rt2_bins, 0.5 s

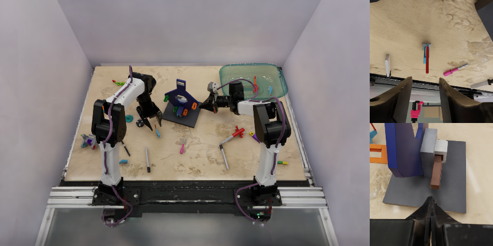R 432 -72 72, 17 95 -26, 98 -18 -3, 0. L 314 153 79, -24 -13 -96, 50 -86 0, 40. Camera -155 12 954, 48 0 -87, 0 -100 0

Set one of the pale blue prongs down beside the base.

0 128 128 128 128 128 128 255 122 124 114 128 129 117 151
